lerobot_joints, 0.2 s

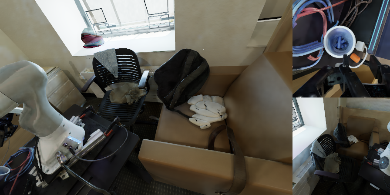R joints 92 5 1 -158 61 113 -80, -199 245 127, -78 -36 -51, -42 -30 86, 40. Camera 30 -551 533, 51 48 -71, 52 -83 -19
{"j1.pos": 92.3, "j2.pos": 4.8, "j3.pos": 0.7, "j4.pos": -157.9, "j5.pos": 60.8, "j6.pos": 112.9, "j7.pos": -80.0, "grip.pos": 45}

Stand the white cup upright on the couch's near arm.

{"j1.pos": 92.9, "j2.pos": 4.3, "j3.pos": 0.9, "j4.pos": -158.5, "j5.pos": 62.0, "j6.pos": 112.9, "j7.pos": -79.4, "grip.pos": 45}
